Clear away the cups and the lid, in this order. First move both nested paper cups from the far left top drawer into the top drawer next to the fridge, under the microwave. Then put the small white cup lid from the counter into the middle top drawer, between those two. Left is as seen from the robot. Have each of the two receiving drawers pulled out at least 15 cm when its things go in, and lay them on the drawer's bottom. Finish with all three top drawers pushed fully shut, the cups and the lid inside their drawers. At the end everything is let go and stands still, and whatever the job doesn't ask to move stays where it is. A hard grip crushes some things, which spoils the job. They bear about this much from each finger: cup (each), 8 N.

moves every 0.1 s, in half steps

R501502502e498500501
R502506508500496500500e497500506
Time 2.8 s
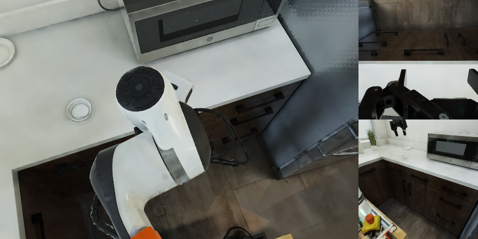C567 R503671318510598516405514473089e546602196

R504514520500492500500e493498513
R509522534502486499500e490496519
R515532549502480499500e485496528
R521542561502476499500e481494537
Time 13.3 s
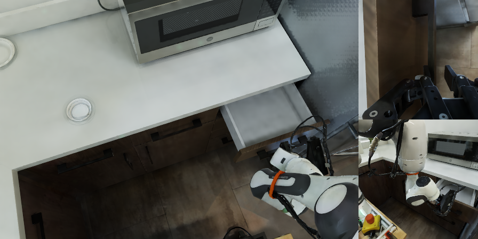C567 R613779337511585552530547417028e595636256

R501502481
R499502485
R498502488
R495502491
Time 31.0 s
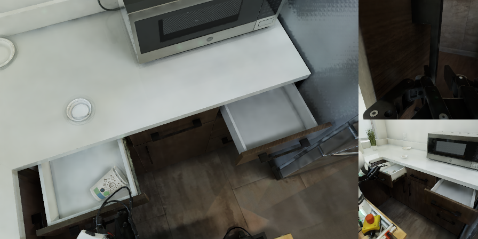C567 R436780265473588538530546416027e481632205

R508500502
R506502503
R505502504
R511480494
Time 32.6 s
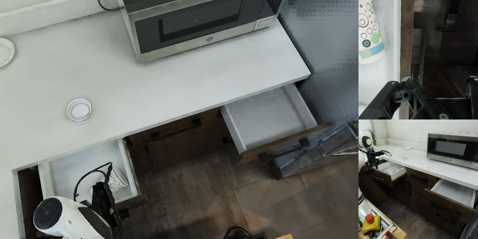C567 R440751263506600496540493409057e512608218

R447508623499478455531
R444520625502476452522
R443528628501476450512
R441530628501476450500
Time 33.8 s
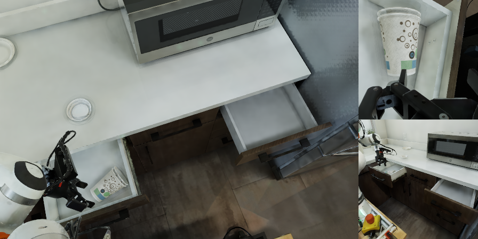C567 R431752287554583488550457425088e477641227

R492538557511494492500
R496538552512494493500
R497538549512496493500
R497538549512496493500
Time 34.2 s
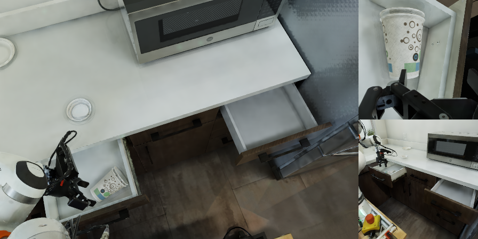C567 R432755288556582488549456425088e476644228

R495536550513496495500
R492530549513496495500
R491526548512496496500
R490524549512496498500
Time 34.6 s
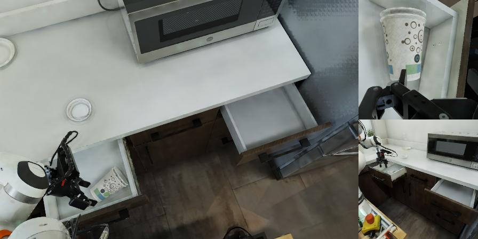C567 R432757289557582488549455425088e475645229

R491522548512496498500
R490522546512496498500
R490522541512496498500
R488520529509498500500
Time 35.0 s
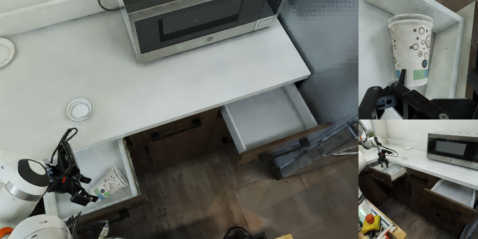C567 R432759293558581492550457425088e474647230

R489512517507498501500
R492504506
R496496500
R498494496
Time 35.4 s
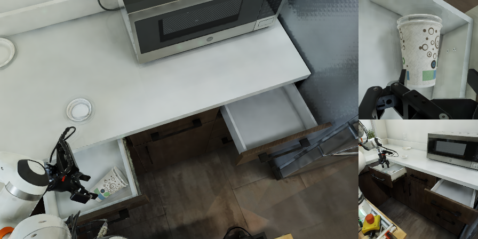C567 R431761295558581494551459424088e473649230

R502494495
R503494494
R504496495
R504496495
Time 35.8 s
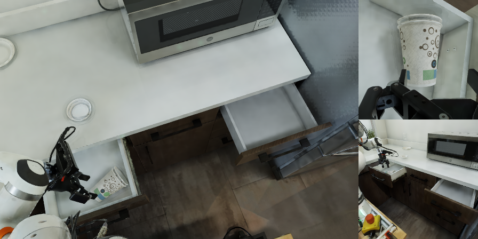C567 R431760295558581495550459424088e473649230

R504496495
R504496495
R504496495
R504496495
R506498494
R506498494
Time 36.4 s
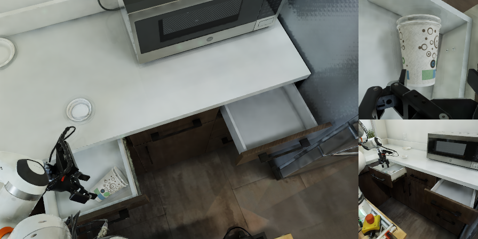C567 R431760295558582494550459424088e473649230

R504500495
hold
hold
hold
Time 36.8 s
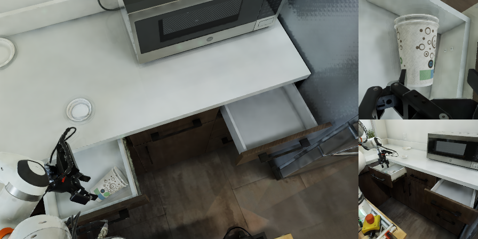C567 R431760294558581494550459424088e474648230

hold
hold
R501518506503500501500
R506538511506498503500
R509556513509498504500
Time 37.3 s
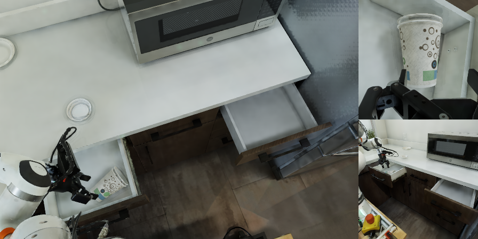C567 R431761295557582495551460424088e474648230

R514568513509498504500
R515568510508498502500
R516566512507498501500
R516562512
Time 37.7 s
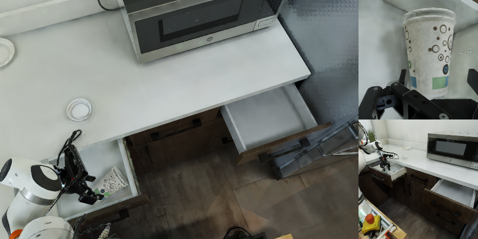C567 R433770296554584499553465423088e473649229

R514558513
R511552512
R509548513
R506542520506502503500
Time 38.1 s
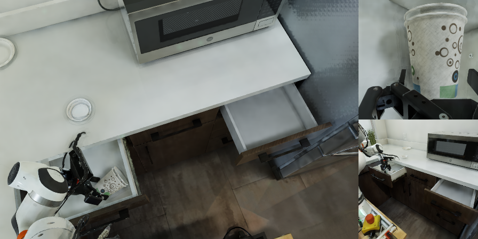C567 R436776297555584500553465423088e472651229

R501536527514502509500
R501532531518502513500
R502526533521502514500
R505514522515502508500
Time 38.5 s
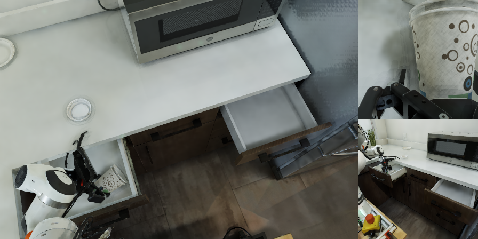C567 R435782301549587507555475420088e472651228

R506502515511502503500
R505494509505502502485
R503492510504500500485
R503492510502500499488
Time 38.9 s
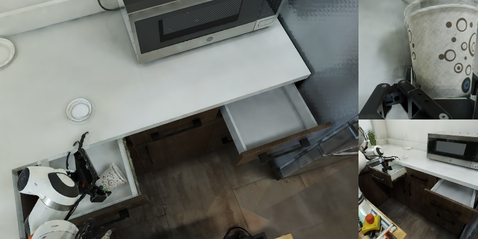C567 R436783301548587509555478420074e472651227

R504492512
R506494511
R505496509
R503498505
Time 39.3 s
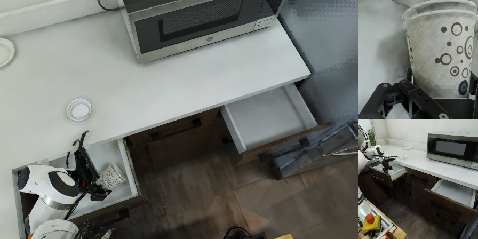C567 R436782302548587510555479419073e472651227

hold
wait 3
R507500505
R515500510
R519500515
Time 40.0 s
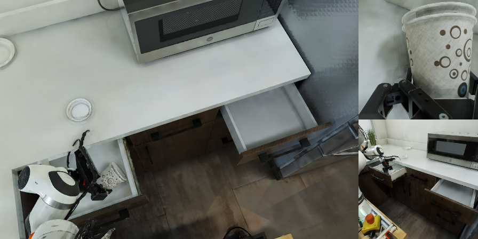C567 R437781303548587510555479419073e472651227

R523500517
R518490517
R515478515
R506456511499498503500
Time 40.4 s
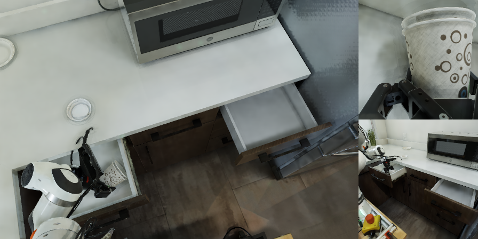C567 R440780305549586510554479419073e472650227

R503436505500496504500
R498416501503494505500
R498404496506492506500
R496398493508492507500
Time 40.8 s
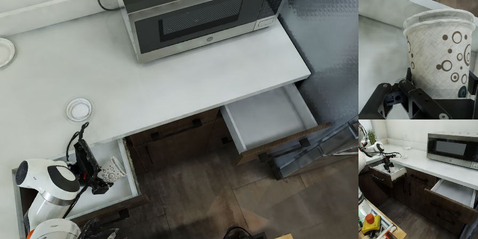C567 R439770308548587515556483419073e475644225

R497398490509492509500
R498400492511494508500
R497404495512494510500
R495408496512494510500
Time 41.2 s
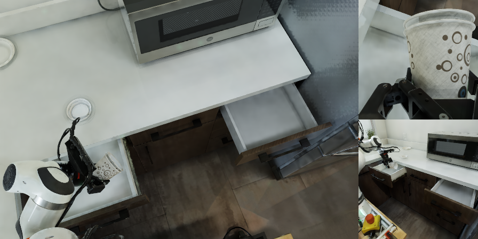C567 R439755308545587521560488421073e480635220

R495410498513494511500
R495438496509498509500
R497464495506500508500
R498486496504500507500
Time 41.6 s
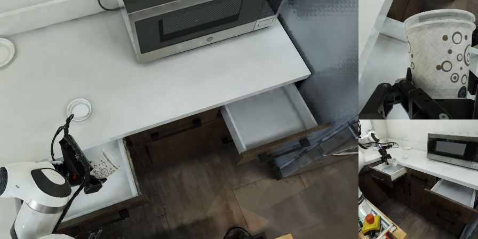C567 R438746307543587525562492422073e485628218

R498496501
R495498503
R493496504
R492494502
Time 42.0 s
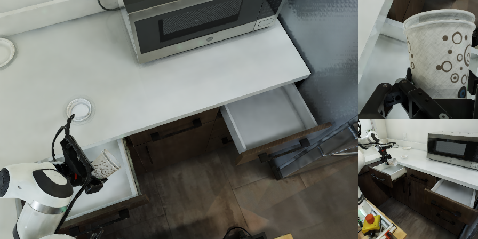C567 R439747308542587526562493422073e485628217

R495494498
R496496497
hold
hold
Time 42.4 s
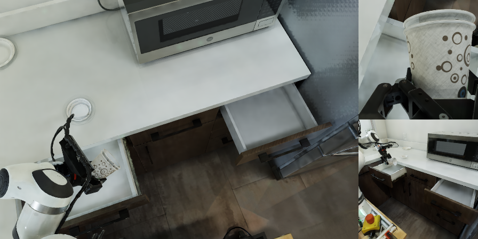C567 R438745308541587526562495422073e486627218

hold
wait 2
R525502509500502500500
R551502520
R578500531500506500500
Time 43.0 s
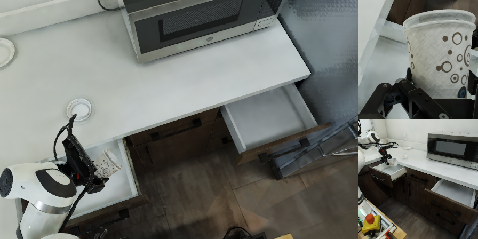C567 R441746309541587527562495421073e487626218

R592496537498506501500
R598494539499506503500
R597494537497506504500
R595494534497506504500
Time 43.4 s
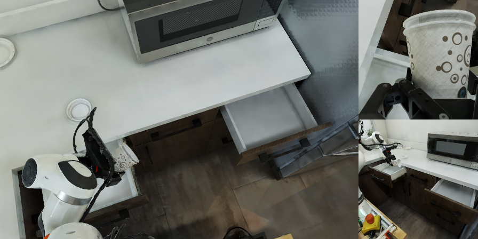C567 R455746315543587526558496419073e491623220

R595494534497504504500
R593492534
R594492536497502504500
R594492536496502502500
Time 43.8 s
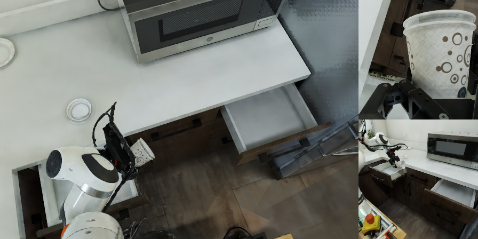C567 R469747319543587525555497417073e495619222

R595492538495502503500
R594492541497502504500
R592490542497502504500
R592490542
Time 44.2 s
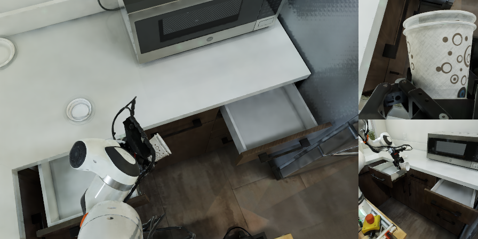C567 R483747324543587524553497415073e499617225

R592490542497502504500
R591488544
R592488546497502504500
R593488548
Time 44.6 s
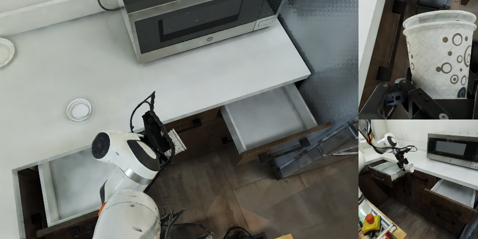C567 R497747329543587522550497414073e502615228

R594486550497502504500
R596486549499502503500
R596486549499502503500
R596486549499502503500
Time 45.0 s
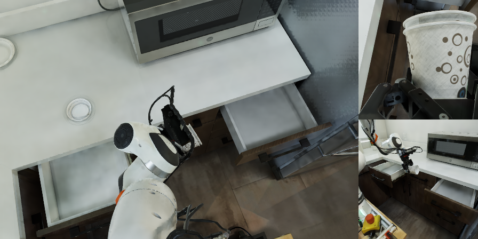C567 R509747333543588521548497412073e505615231

R596486549
R595486551499502503500
R598486552
R598484552500502500500
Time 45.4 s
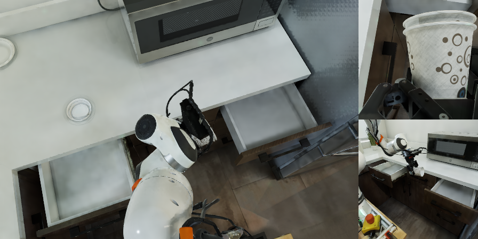C567 R524747339543588519545498411073e508614236

R598486552500502500500
R599486554500502500500
R599488554500502500500
R600490556500502500500
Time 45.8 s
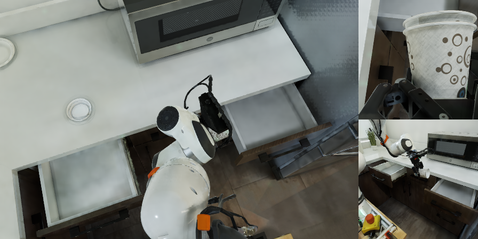C567 R537747343543589518543498410073e511614240

R596490558500502500500
R595490560500504500500
R596490565
R598490566502504499500
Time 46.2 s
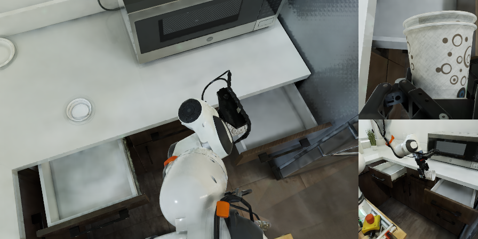C567 R550746347542589517540499409073e515615245

R601492566
R603496566501504497500
R603498566
R604498567498504496500
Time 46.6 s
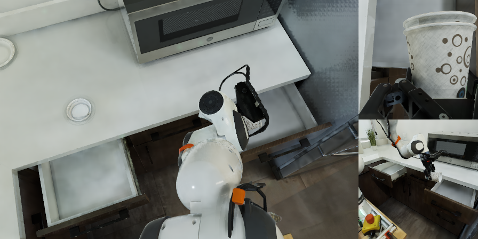C567 R565746353541590517537500407073e520617252

R605498566
R605506566498502496500
R604512563498502496500
R594536559498502496500
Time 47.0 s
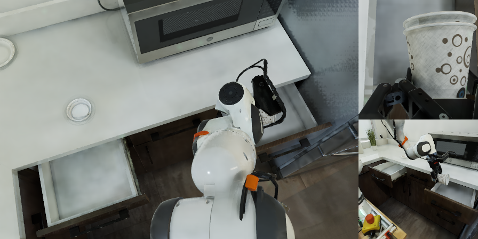C567 R579746359541590516535501406073e524620258

R586556556
R566580547
R551598541497500495500
R537608535
